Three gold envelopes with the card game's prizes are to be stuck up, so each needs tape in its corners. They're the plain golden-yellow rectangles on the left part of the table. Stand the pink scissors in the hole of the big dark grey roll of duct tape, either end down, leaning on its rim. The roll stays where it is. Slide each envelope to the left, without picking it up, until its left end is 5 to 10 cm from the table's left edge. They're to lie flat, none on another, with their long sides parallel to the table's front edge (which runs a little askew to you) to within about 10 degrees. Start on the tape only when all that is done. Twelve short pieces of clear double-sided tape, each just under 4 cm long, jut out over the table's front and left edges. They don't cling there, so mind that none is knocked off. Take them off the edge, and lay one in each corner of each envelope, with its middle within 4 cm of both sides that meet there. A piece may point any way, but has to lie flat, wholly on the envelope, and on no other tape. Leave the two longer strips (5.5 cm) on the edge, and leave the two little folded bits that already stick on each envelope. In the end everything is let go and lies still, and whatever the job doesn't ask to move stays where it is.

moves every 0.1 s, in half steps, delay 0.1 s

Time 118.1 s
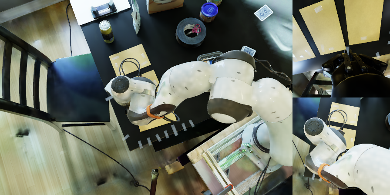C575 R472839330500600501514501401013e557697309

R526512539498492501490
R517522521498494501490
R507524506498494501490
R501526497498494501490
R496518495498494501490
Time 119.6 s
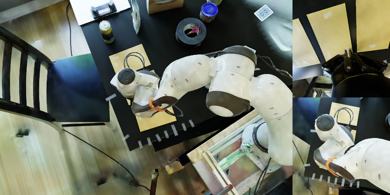C575 R476844337500600500517500402013e558699313

hold
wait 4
R502502499
R502506499
R502506499500500500514
R502504499500500500511
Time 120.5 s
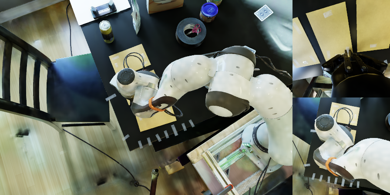C575 R476844337500600500518500402013e558699313

R500502500500500500511
hold
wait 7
R500486500
R500472500
R498460490500496500500
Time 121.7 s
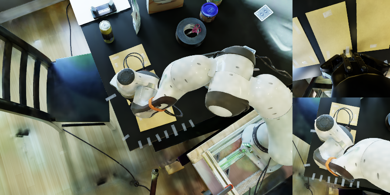C575 R476845337500600500518500402024e558700313

R500448478500492500500
R497448430499480498507
R496452388499468496507
R498464349500460496505
R499474329502454495500
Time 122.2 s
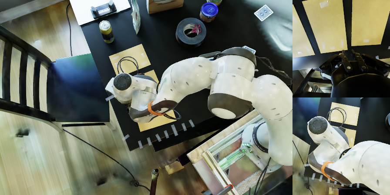C575 R470840327498600499528500404031e558698311

R502480337502454495500
R502484352502458495500
R504490381502464495500
R506496404502468495500
R507512435502474495500
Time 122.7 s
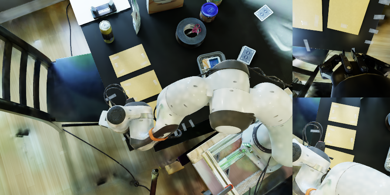C575 R466839295498600498552500415030e555697301

R508526459503478497500
R508532482503486497500
R505532496501492497500
R500522504
R497512508
